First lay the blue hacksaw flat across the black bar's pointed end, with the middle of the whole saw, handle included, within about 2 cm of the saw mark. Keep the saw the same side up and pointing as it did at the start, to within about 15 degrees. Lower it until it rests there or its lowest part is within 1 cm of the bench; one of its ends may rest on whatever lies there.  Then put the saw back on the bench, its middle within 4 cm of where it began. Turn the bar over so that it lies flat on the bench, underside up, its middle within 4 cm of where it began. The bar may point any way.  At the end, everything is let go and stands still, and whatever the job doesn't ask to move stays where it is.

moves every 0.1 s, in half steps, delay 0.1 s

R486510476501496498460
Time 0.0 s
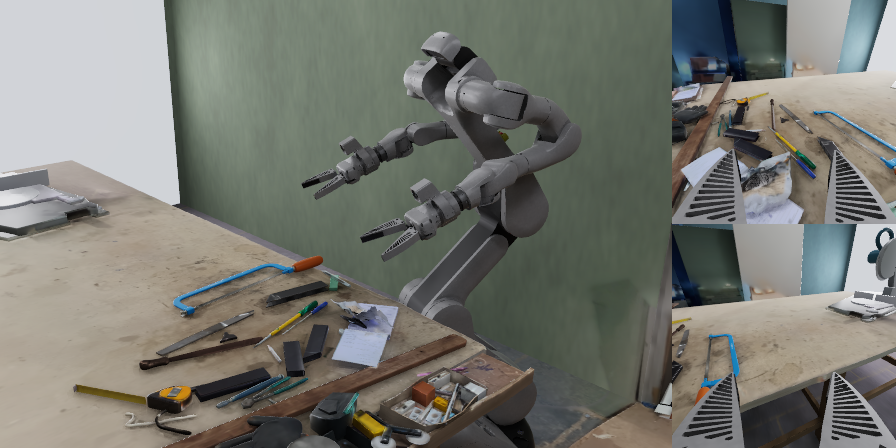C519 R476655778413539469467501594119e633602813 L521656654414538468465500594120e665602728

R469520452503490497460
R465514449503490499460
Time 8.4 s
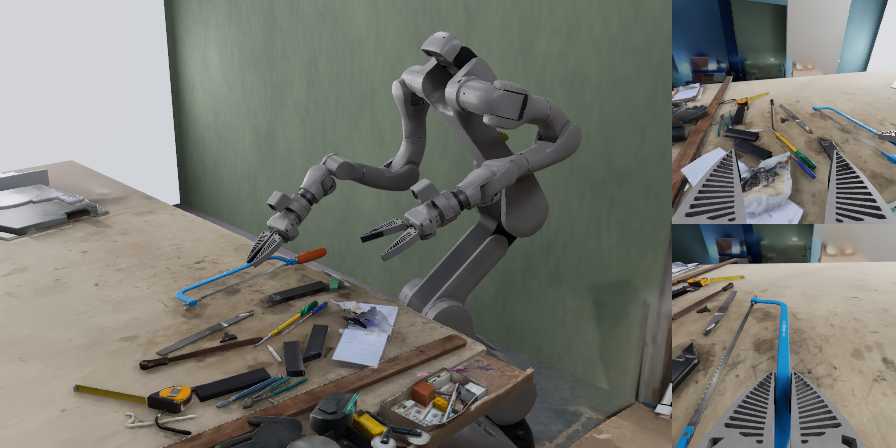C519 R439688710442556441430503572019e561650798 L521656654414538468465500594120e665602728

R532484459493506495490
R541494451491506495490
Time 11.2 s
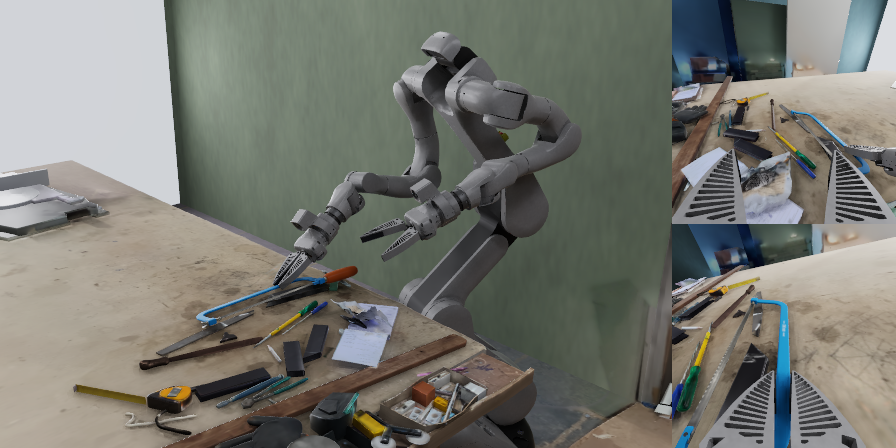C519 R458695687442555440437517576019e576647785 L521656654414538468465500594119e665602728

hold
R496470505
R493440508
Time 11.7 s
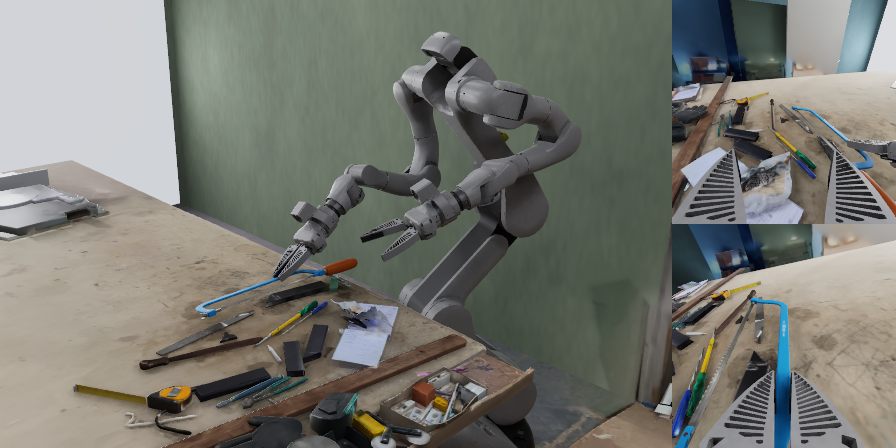C519 R457687689442554439436517575019e574647786 L521656654414538468465500594120e665602728

R455492554508496507490
R457494548508496507490
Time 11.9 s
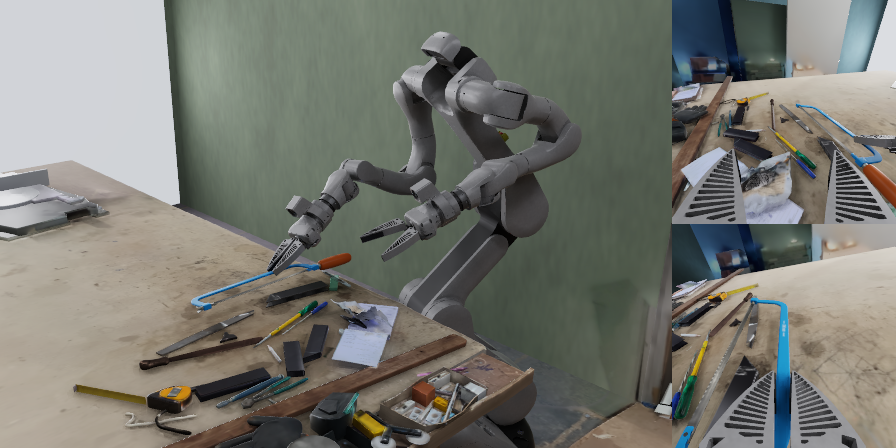C519 R452687694442555440435513575019e571649788 L521656654414538468465500594120e665602728

R452498555508496507490
R453498553506496507490
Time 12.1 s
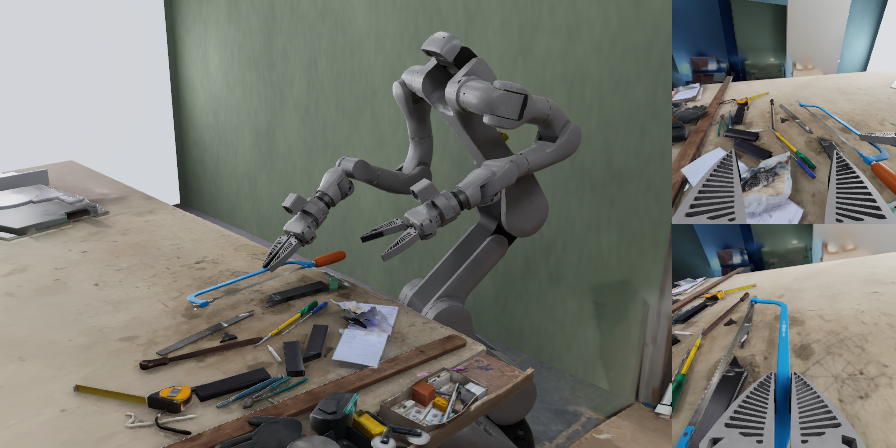C519 R448686699441555441434509574019e567649792 L521656654414538468465500594119e665602728

R455500554507496505490
R450500554508496507490
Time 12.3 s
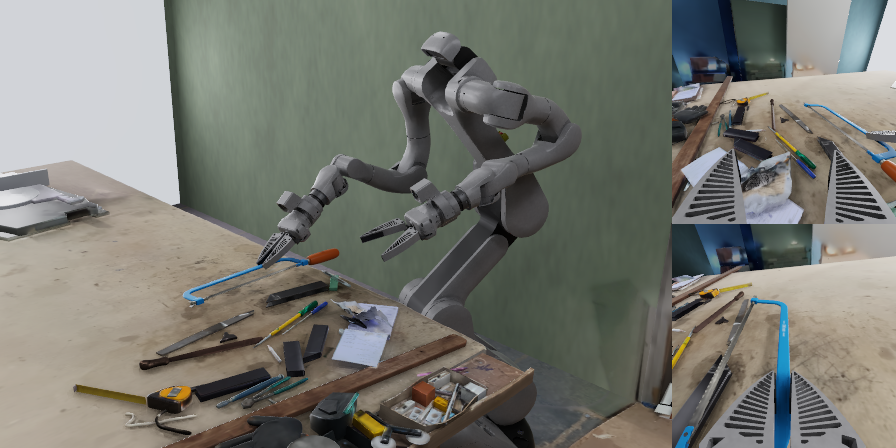C519 R444686704441555440432507573019e564650795 L521656654414538468465500594120e665602728

R452502555508498507490
R464514540505498504490
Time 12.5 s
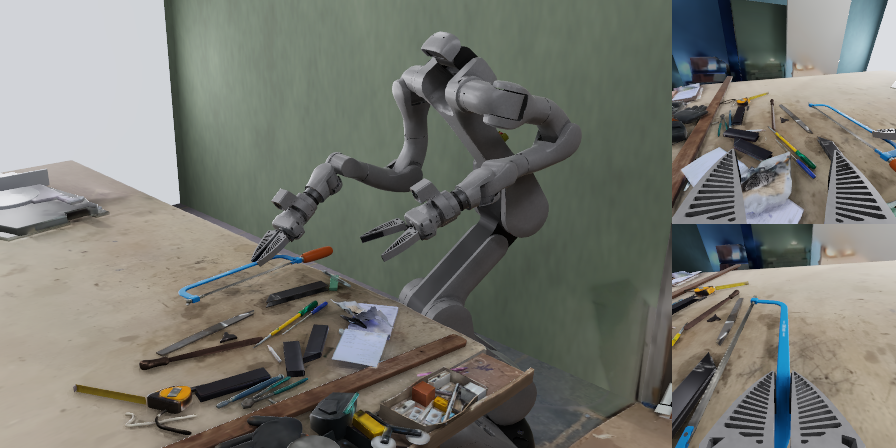C519 R439687709441555441431503573019e561650798 L521656654414538468465500594120e665602728

R472524530503498503490
R478526526503498503490
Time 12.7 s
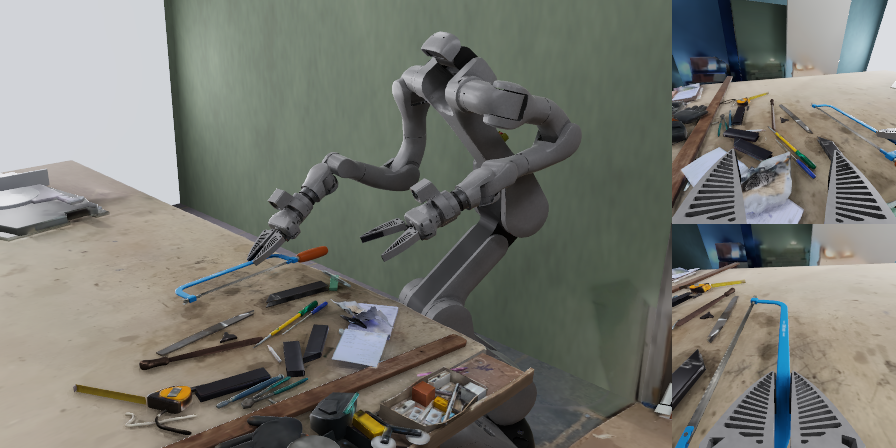C519 R437689712441555441431502572019e559651801 L521656654414538468465500594119e665602728

R481520523
R490512516
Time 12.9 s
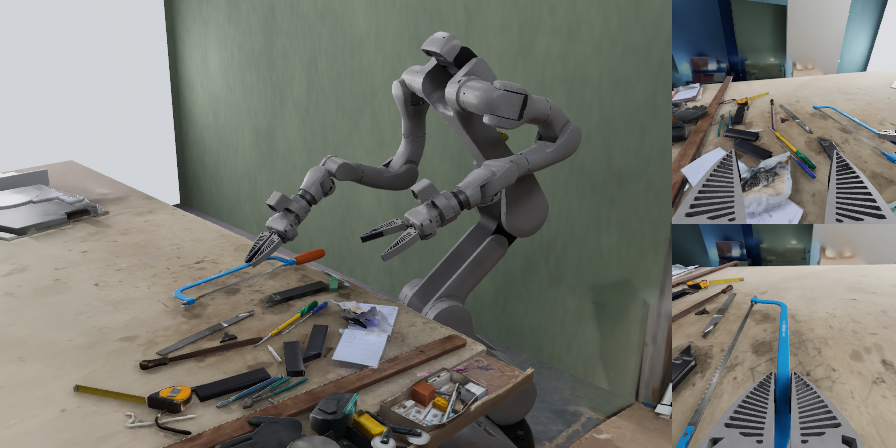C519 R435691714440555441430500572019e559651802 L521656654414538468465500594120e665602728

R495512509
R496516505
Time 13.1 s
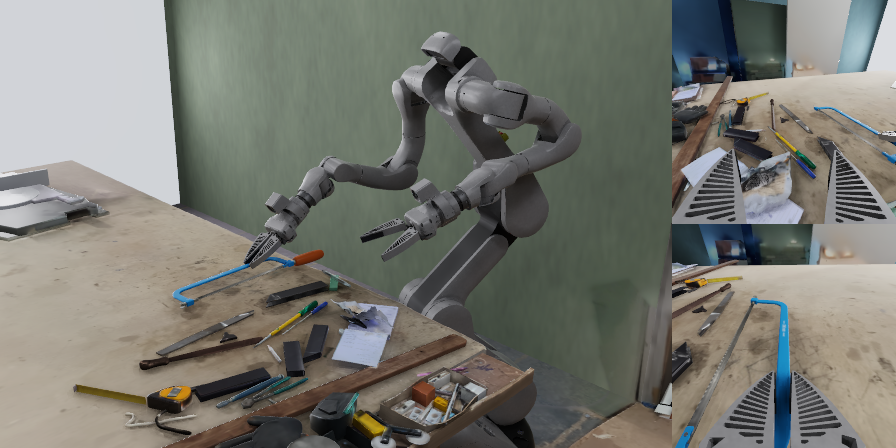C519 R435692714440555441430500572019e558651802 L521656654414538468465500594120e665602728

R498520506
R501518504
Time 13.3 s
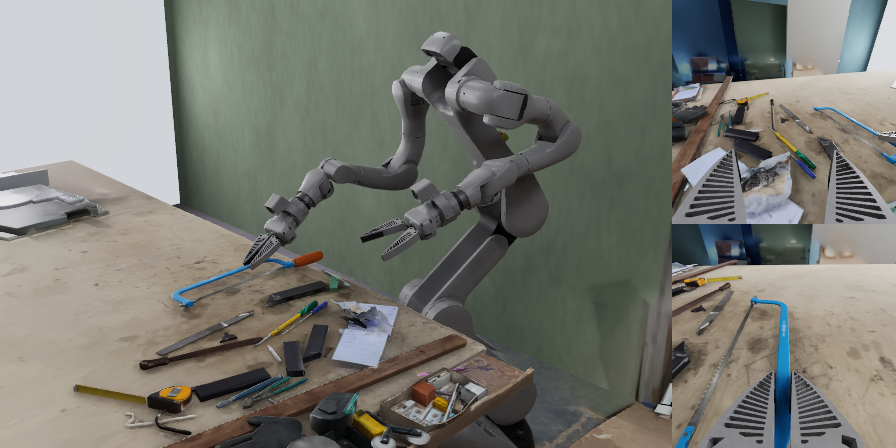C519 R434693714440555441430500572019e559651802 L521656654414538468465500594119e665602728

R501516504
R501514504
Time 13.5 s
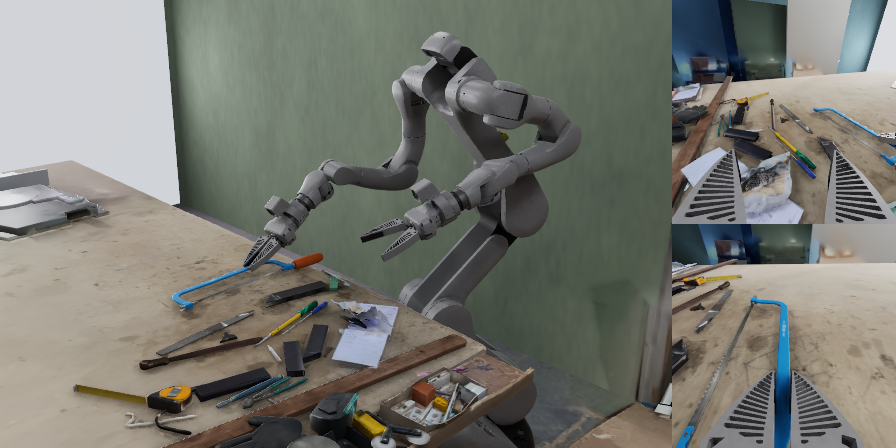C519 R434694714440555441430500572019e559651802 L521656654414538468465500594120e665602728

R501514504
R501514504
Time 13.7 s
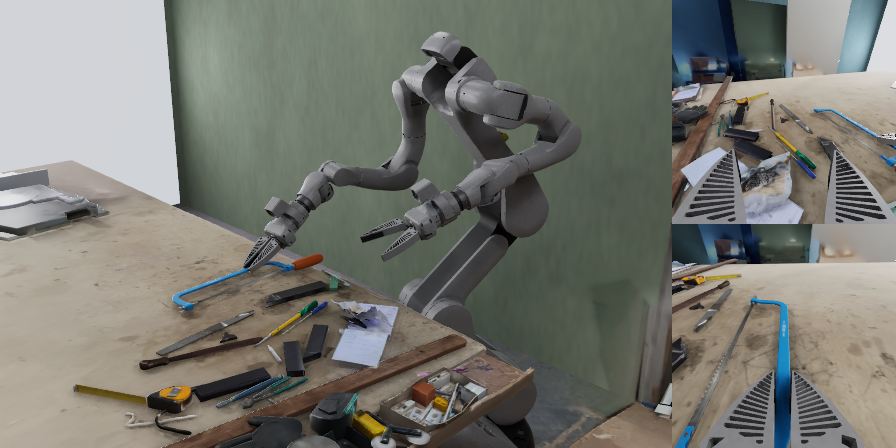C519 R434695714440555441430501572019e559651802 L521656654414538468465500594120e665602728

R501512503
R501508503
